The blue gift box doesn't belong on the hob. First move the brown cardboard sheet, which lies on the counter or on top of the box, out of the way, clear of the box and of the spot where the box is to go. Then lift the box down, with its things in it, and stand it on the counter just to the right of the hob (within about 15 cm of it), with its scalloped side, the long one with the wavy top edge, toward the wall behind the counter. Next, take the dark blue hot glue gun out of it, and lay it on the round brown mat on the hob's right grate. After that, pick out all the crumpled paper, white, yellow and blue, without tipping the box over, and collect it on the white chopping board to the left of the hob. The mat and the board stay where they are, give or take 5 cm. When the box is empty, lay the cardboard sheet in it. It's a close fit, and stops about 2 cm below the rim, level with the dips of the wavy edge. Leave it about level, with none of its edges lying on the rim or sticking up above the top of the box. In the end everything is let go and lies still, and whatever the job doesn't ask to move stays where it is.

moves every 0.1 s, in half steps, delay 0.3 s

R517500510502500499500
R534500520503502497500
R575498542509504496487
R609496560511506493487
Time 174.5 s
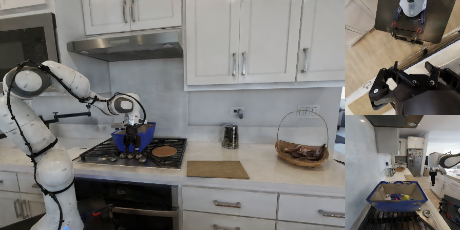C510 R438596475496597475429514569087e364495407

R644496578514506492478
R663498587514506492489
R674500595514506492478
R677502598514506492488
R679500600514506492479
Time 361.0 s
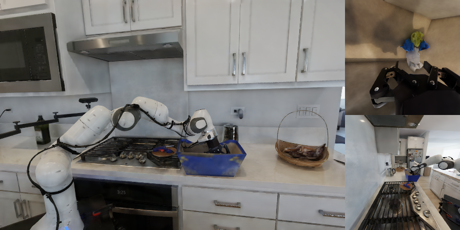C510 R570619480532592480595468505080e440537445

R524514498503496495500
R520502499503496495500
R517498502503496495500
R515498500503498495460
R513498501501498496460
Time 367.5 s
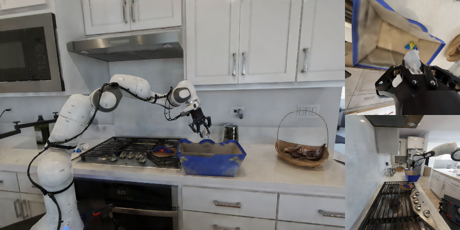C510 R545575495533594490591471530045e419512440

R280506535509430510490
R284506534508432508490
R288504535508432508490
R294506533507428502490
R298506532506426498490
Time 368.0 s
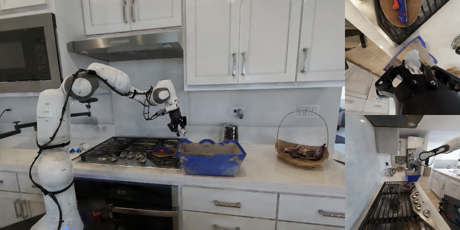C510 R508576505525597506573477565045e398498428

R301508531504422493490
R303510529503420489490
R305512528502418485490
R306512526504418484490
R308512525504418484490
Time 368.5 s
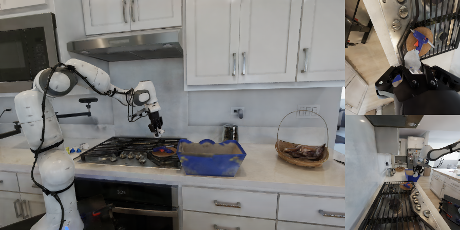C510 R472578514516597517536478591045e380494417

R312512524504418484490
R314512526504418484490
R317512527504418484490
R322512530504418484490
R324512532505416486490
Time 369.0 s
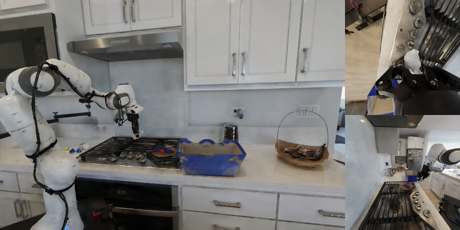C510 R436580521512597523483479596045e369494405

R329514532503416487490
R333514533503418487490e498504484
R336514537505418486490e501500496
R338516538505418486490
R336518543510418489490
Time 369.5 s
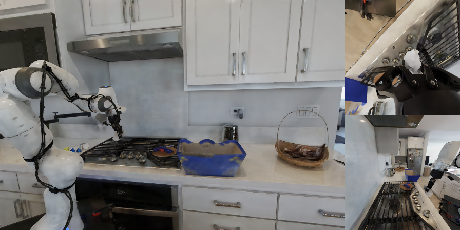C510 R399583528504596527431483570045e368495397

R331520548514418492490
R330524553517418494490
R330526553517418494490
R334526554517418494490
R337524557517418494490
